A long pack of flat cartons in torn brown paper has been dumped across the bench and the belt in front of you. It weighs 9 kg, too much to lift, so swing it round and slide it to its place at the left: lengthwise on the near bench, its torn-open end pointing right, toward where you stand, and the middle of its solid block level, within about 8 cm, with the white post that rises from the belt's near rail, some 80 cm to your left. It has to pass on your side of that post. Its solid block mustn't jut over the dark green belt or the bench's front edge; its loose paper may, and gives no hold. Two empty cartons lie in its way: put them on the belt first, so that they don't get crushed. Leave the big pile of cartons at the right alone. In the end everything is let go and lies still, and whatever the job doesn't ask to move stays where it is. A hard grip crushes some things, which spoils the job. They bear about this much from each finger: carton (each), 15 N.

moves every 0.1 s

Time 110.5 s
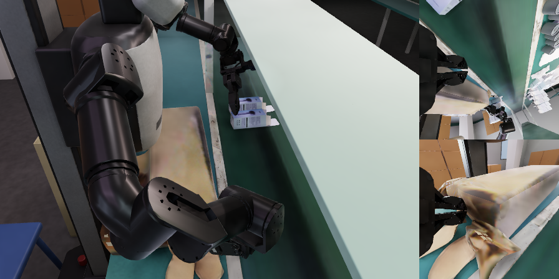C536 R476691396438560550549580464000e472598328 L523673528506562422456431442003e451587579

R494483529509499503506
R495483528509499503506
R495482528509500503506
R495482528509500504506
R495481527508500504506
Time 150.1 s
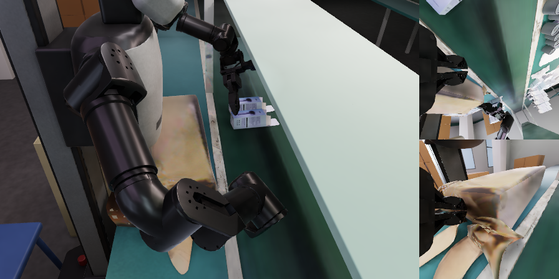C536 R475691423440555558536583458000e480607338 L523673528506562422456431442003e451587579

R494480528509499502506
R494479526509500503506
R495479526508500503506
R495479526508500503506
R494478527509500503506
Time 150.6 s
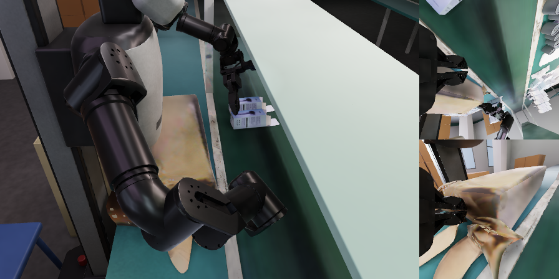C536 R474691424440555558536583458000e481607338 L523673528506562422456431442003e451587579

R494478527509500503506
R494478527509500503506
R494478528509500503506
R494477528509500503506
R494477528509500503506
R494477528509500503506
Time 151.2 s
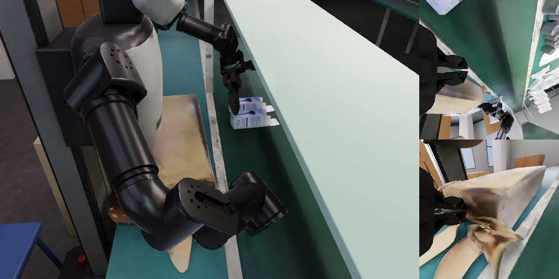C536 R474691424440555558536583458000e481607338 L523673528506562422456431442003e451587579

R494476528509500503506
R494476528509500503506
R494476528509500503506
R492474533510500503506e504502504
R493477530510500503506
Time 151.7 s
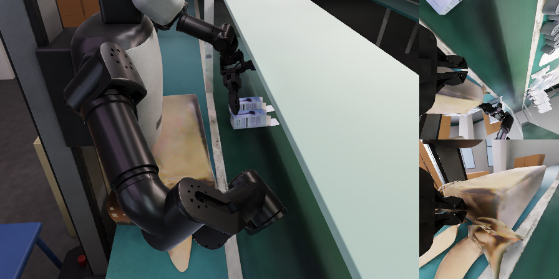C536 R474691425440555558536583457000e481607338 L523673528506562422456431442003e451587579

R493477530510500503506
R494476528509500503506
R494476528509500503506
R494476528509500503506
R494475528509500503506
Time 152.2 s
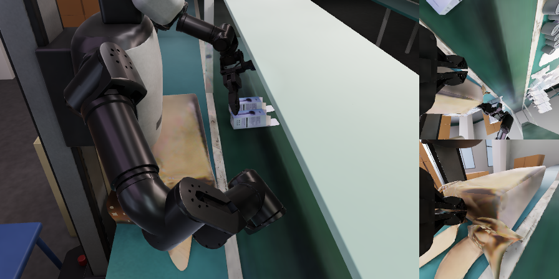C536 R474691426441556558536583457000e481607338 L523673528506562422456431442003e451587579

R493475528509500503506
R493475528509500503506
R494475528509500503506
R492473534510500504506e503504505
R492476531510500503506
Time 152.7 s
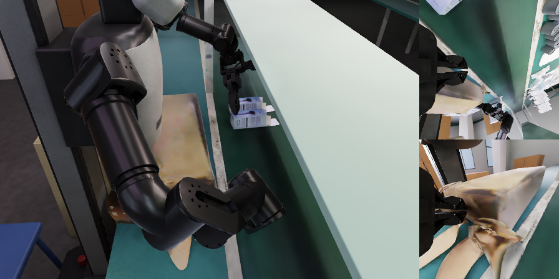C536 R474690426440555558536583457000e481607338 L523673528506562422456431442003e451587579

R491476532510500503506e503504504
R492477529510500503506
R490475534511500504506e503504505
R491478531509500503506
R491478529509500503506
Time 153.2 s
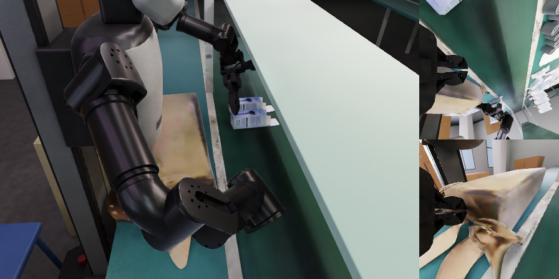C536 R473690427440555559536584458001e481607338 L523673528506562422456431442003e451587579

R490477535509500503506e503505506
R491479530508500503506
R491478533509500503506e504504506
R493481528509500502506
R494480525509500502506
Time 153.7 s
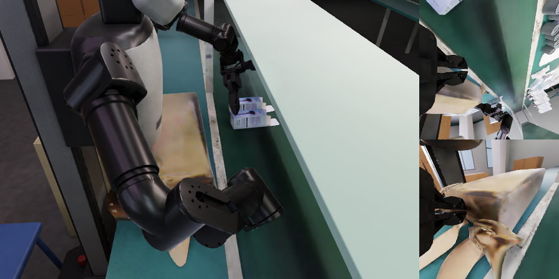C536 R472689429441554559535584458000e481607338 L523673528506562422456431442003e451587579

R495481523508500503506
R500500500500500500506
R500500500500500500506
R500498501501500500506
R500498502501500500506
